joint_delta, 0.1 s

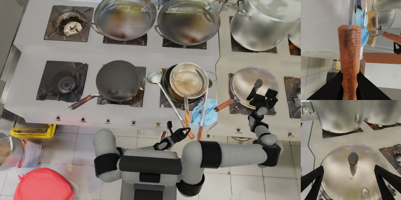R joints -55 75 -94 -71 106 -37 -7, 435 -585 240, 92 -27 -30, -29 -96 -1, 88. L joints 11 9 -65 -69 84 -15 -23, 263 -230 -23, 58 -80 -14, 3 -15 99, 16. Camera -31 0 1286, 34 2 -94, 5 -100 0

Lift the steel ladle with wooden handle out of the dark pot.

R500500500500500500500501 L492532495467504513503484
